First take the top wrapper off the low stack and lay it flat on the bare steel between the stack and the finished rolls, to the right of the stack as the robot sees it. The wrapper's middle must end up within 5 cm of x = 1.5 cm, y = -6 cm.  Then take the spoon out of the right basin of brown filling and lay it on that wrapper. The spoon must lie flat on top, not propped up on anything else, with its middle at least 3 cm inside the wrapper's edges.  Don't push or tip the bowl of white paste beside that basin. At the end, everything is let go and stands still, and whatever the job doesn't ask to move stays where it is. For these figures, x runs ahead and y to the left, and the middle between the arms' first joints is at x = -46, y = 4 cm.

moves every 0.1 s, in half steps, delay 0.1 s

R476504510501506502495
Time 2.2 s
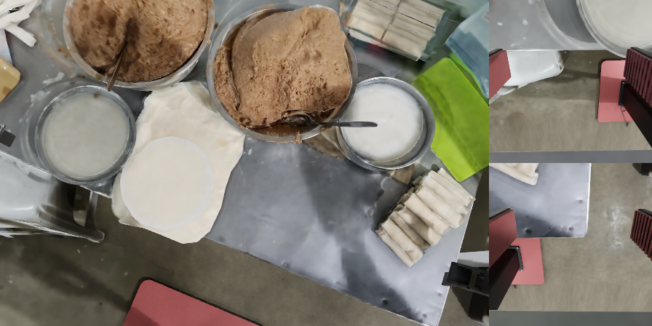C576 R597698240499600497592499462087e603665189 L384696311503600501592497462087e343669284

R457504522503514501495
R426508535504522505488
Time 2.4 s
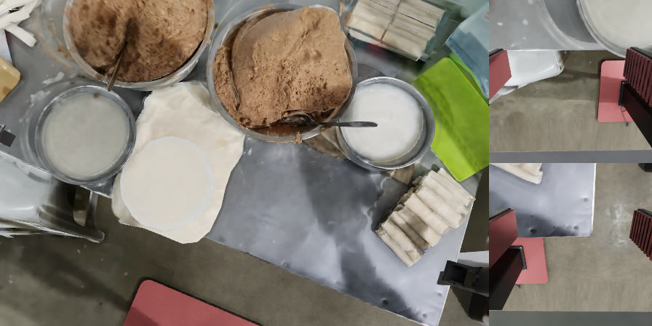C576 R592699241498600497590500457083e599666191 L384696311503600501592497462087e343669284

R403510544505528507492e449512529
R388512550506528509486e443512530
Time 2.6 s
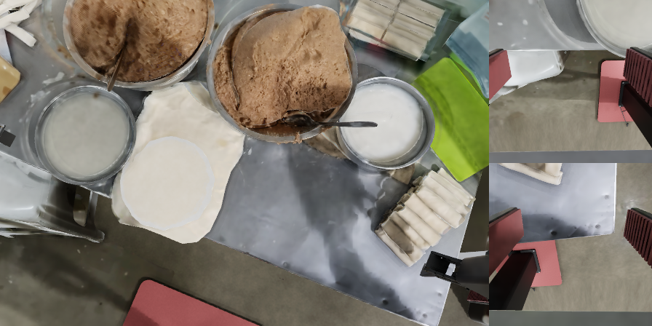C576 R582700245495600498584503446074e594668194 L384696311503600501592497462087e343669284

R385514551506528509492
R381514553506532509486
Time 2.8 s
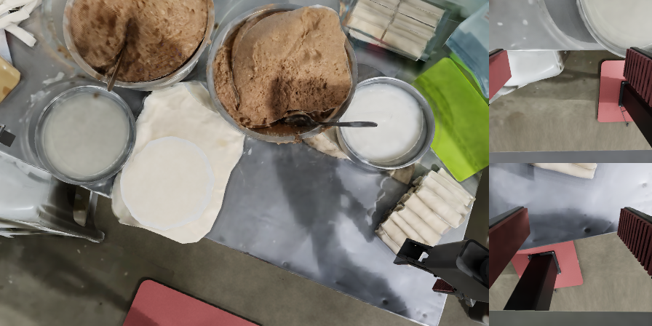C576 R570702250492600500578507437065e586670197 L384696311503600501592497462087e343669284

R377514552506530509492
R377514554506530509486e421510519
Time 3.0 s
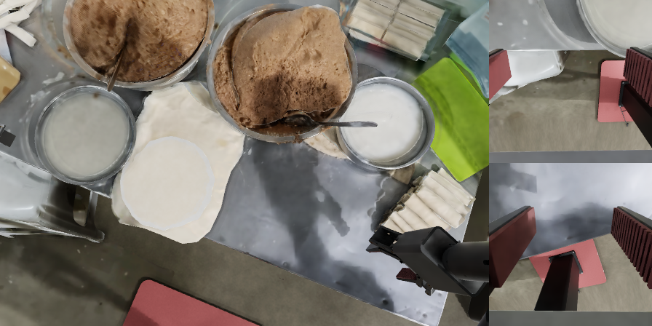C576 R557704255489599503569510428056e577672200 L384696311503600501592497462087e343669284

R377514552506532509492e422508514
R378514551507530506486
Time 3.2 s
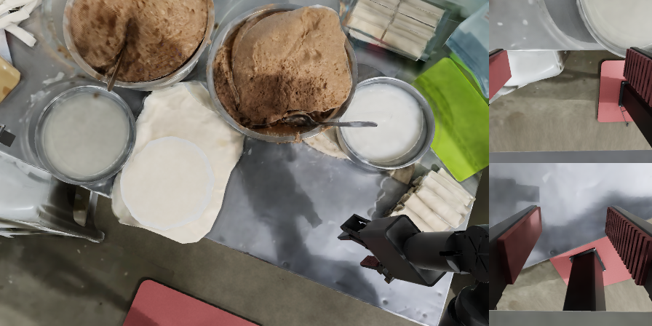C576 R544706261486599507559513420048e568673201 L384696311503600501592497462087e343669284

R377514552507532508492
R377514554506532509486
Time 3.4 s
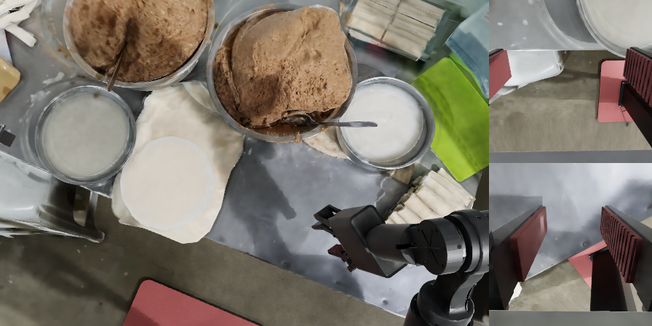C576 R531707266485598511548517414039e559674202 L384696311503600501592497462087e343669284

R381514553506532509492
R378514551506532509486
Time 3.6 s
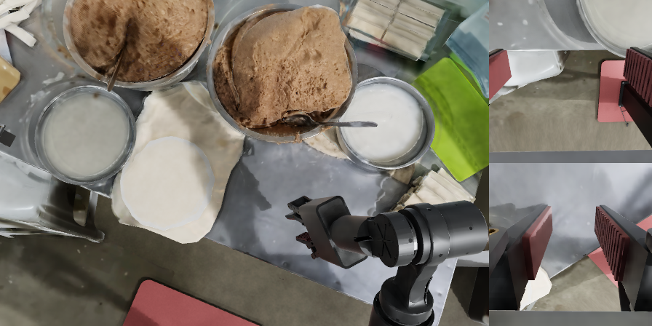C576 R518709271483598514536520409030e549674201 L384696311503600501592497462087e343669284

R380516551505530507492e436488502
R380516551505530507486e448484506
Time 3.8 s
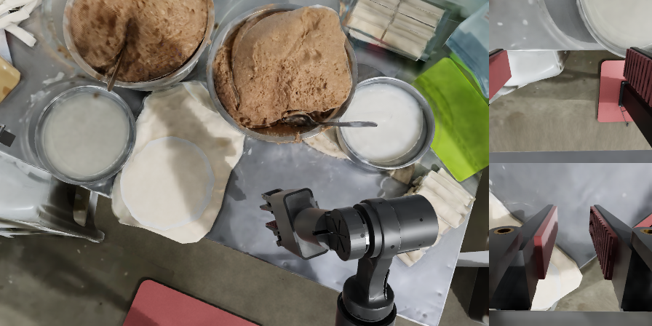C576 R504711276482597518523522405021e541673201 L384696311503600501592497462087e343669284

R383516552507530506492
R381520553507534508488
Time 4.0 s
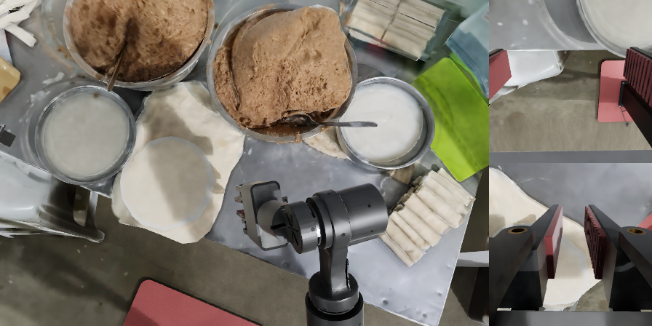C576 R493713282482596522510524403012e534671201 L384696311503600501592497462087e343669284

R382526550506536509494e447478502
R393538544504522505492e468474513
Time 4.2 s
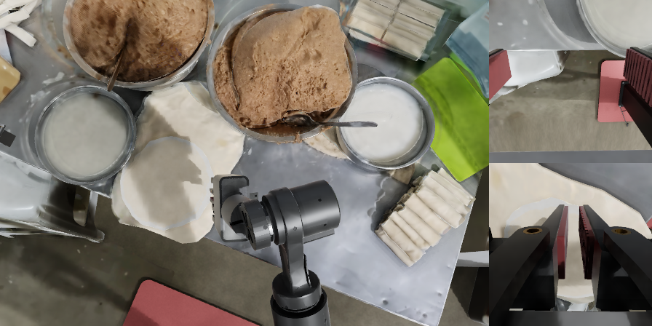C576 R479716286481595526494525403001e528669201 L384696311503600501592497462087e343669284

R404548541504508500500
R431550532
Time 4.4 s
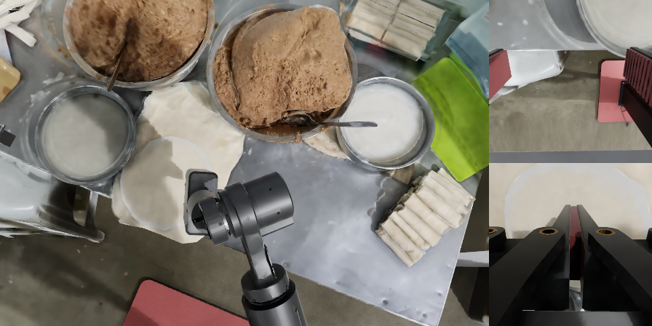C576 R469721291482594528491527404000e524666202 L384696311503600501592497462087e343669284

R451544522e496476523
R478522515e512484523
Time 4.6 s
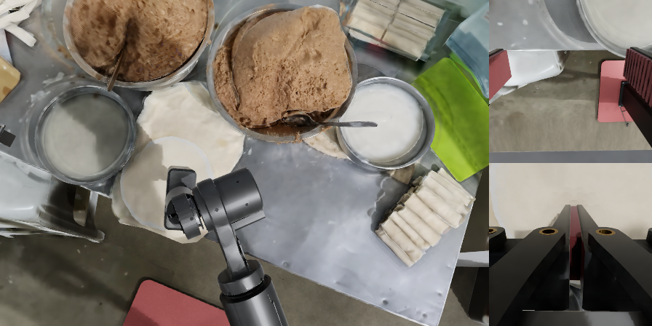C576 R462726292481594528490526404000e522664203 L384696311503600501592497462087e343669284

R504506509
R509498507
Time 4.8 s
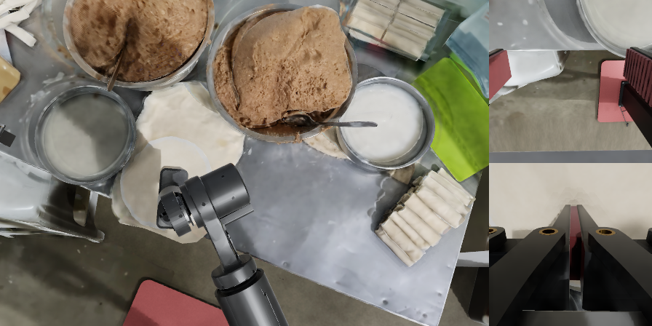C576 R461728292481594527491526404000e523663204 L384696311503600501592497462087e343669284

R509498507
R507498508
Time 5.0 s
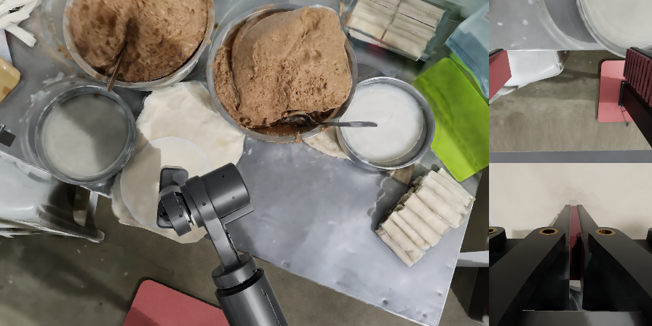C576 R461727292481594528491526404000e523663205 L384696311503600501592497462087e343669284

R507498508
R506500504
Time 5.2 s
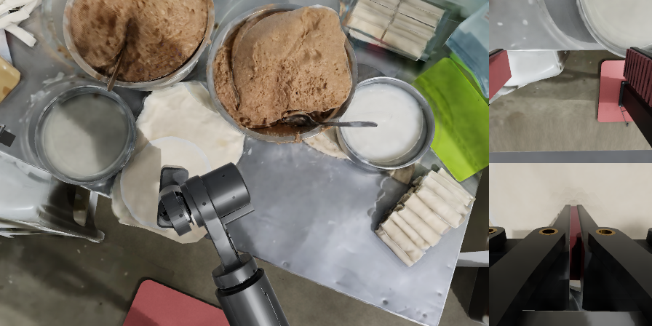C576 R461727293482594528491527404000e523663205 L384696311503600501592497462087e343669284

hold
hold
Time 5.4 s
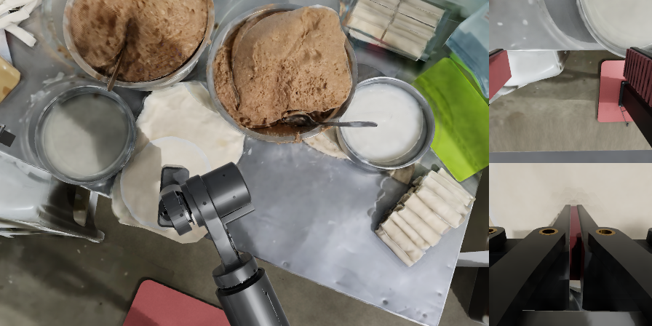C576 R462727293482594528491527404000e523663205 L384696311503600501592497462087e343669284

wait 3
R500502500
R500506500e526494517
R500506500e535490522
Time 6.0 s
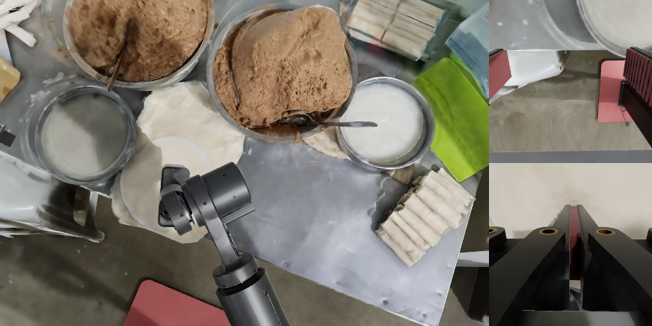C576 R462728293482594528490527404000e525663206 L384696311503600501592497462087e343669284

R502506499
R503504501
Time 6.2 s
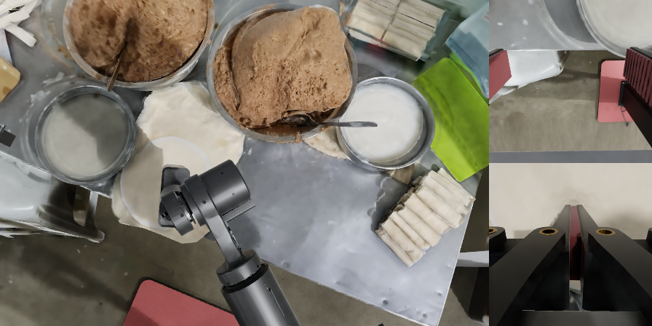C576 R462728293482594528491527404000e528663207 L384696311503600501592497462087e343669284

R500504500e522490517
R500504500e528488521
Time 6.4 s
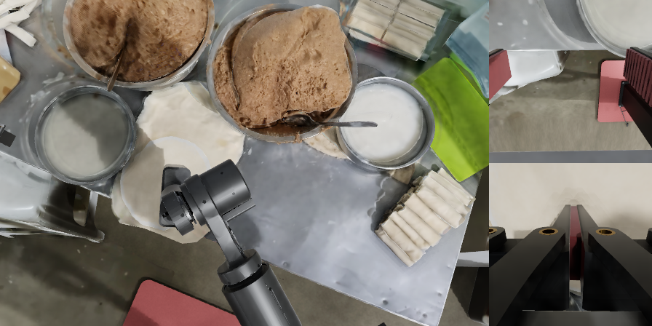C576 R462728293482594528490527404000e530662208 L384696311503600501592497462087e343669284

R503506501
R501504502
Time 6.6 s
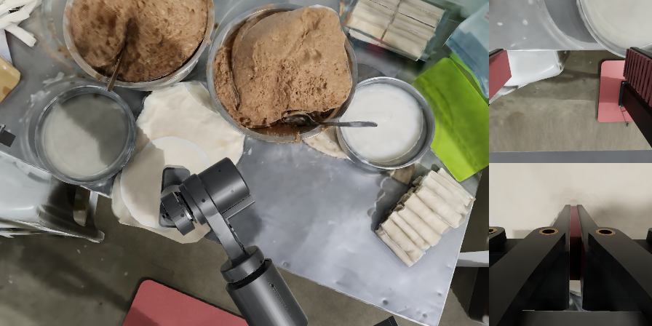C576 R462729293482594528491527404000e531661210 L384696311503600501592497462087e343669284

R500504500
R499504498e522488517
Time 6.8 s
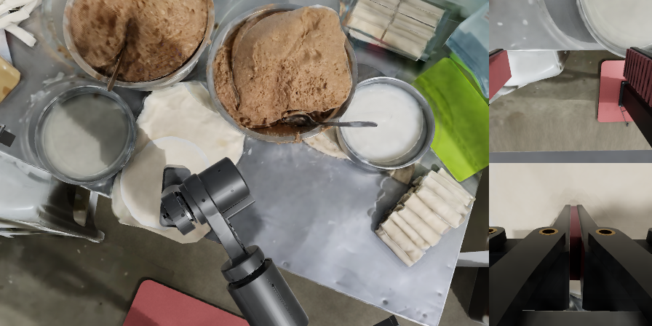C576 R462729293482594529491527404000e532661210 L384696311503600501592497462087e343669284

R499506498e525484520
R500500500500500500500
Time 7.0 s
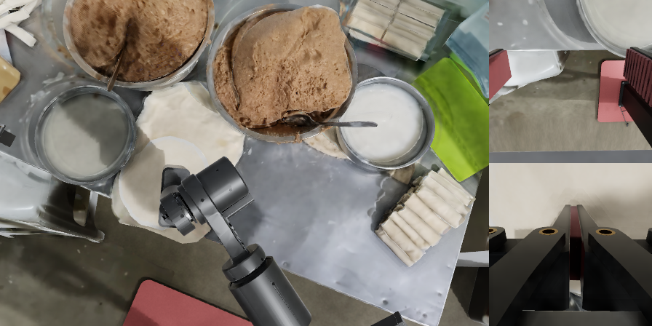C576 R462729293482594529491527404000e534660212 L384696311503600501592497462087e343669284

R500500500
hold
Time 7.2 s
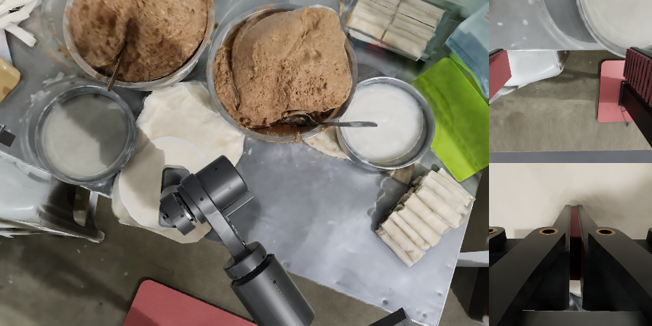C576 R462729293482594529490527404000e535659212 L384696311503600501592497462087e343669284

hold
R521502494
R543504489
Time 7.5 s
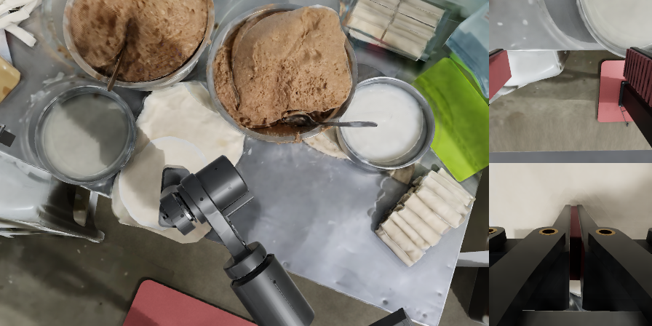C576 R463729293481594529490527404000e537660212 L384696311503600501592497462087e343669284

R562504483
R574502481
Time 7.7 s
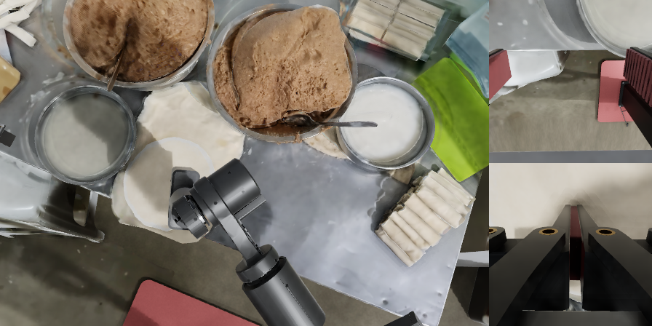C576 R469729291481594529490527404000e542663211 L384696311503600501592497462087e343669284

R588502477
R595502474
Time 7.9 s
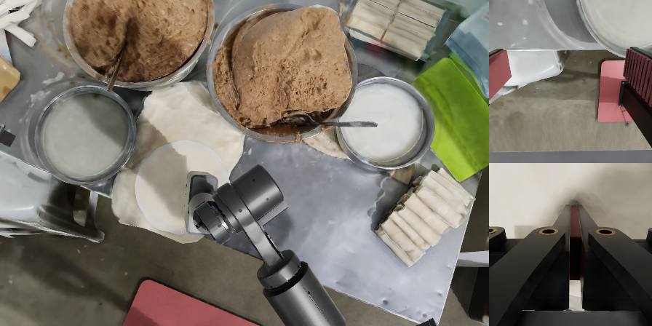C576 R477729289481594529490527404000e549666209 L384696311503600501592497462087e343669284

R603506473
R610510473
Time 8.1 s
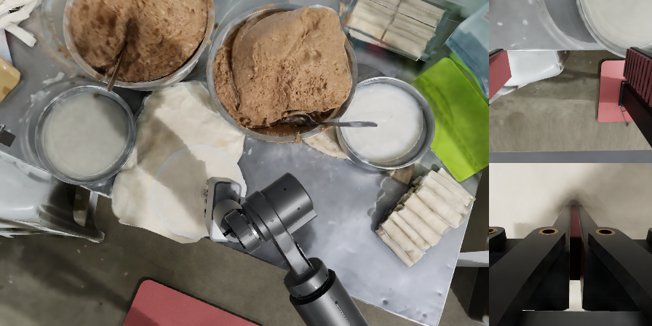C576 R487729287481594529490527404000e558669206 L384696311503600501592497462087e343669284

R614512471
R611510470
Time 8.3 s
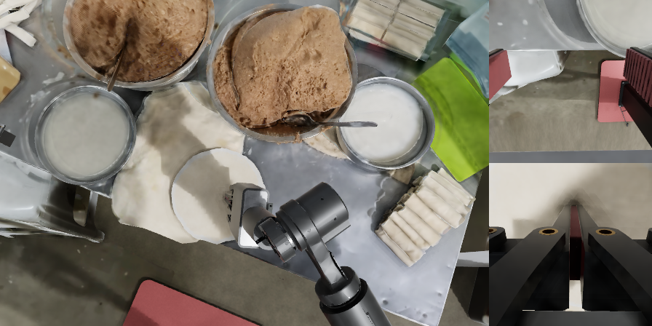C576 R499730284481594529490528404000e567671202 L384696311503600501592497462087e343669284

R609510471
R603510471
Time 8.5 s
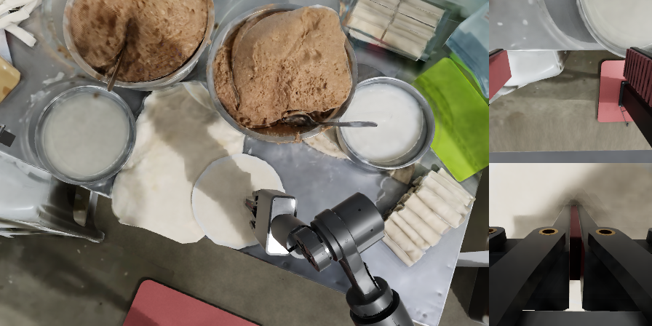C576 R509730281480594529490528404000e576672197 L384696311503600501592497462087e343669284

R597512474e562510451
R587508475e553508455
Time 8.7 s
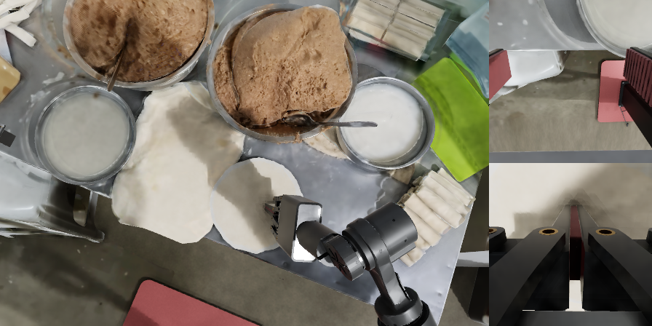C576 R518731279480593530490528405000e583673193 L384696311503600501592497462087e343669284

R575508476
R566510477
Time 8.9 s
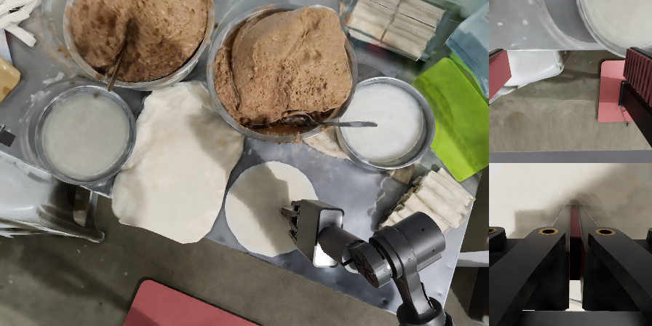C576 R526731277480593530490528405000e588673189 L384696311503600500592497462087e343669284

R535504490
R513504495
